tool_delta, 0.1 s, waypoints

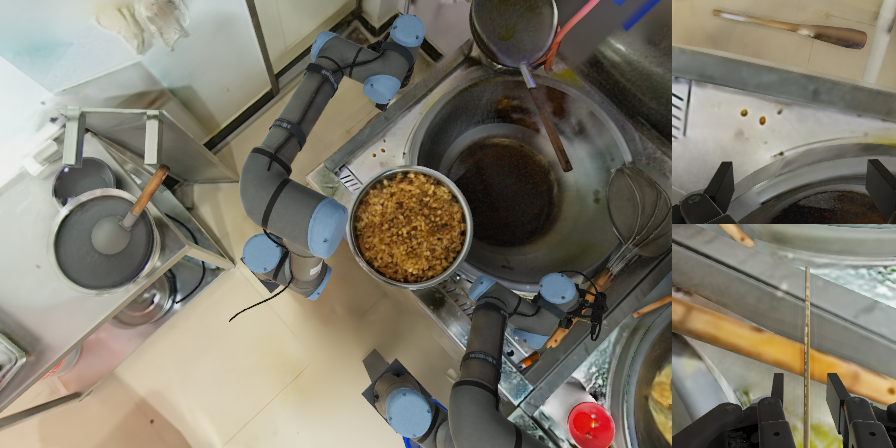R 716 1245 -25, 57 80 -20, -33 0 -94, 31. L 167 1113 602, 1 100 0, 58 -1 81, 87. Camera 1380, 0 98 19, 100 0 0

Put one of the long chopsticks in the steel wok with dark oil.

R475504532499480500499 L500500501500500500501
